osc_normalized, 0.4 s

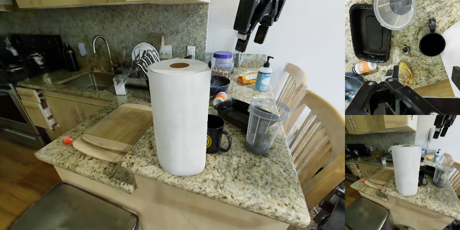R 481 183 316, 19 -9 -98, -5 99 -10, 76. Camera 263 572 384, 69 -51 -52, -61 -79 -3

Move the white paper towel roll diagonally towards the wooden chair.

[0.279, 0.402, 0.007, 0.091, -0.075, 0.194, -0.70]
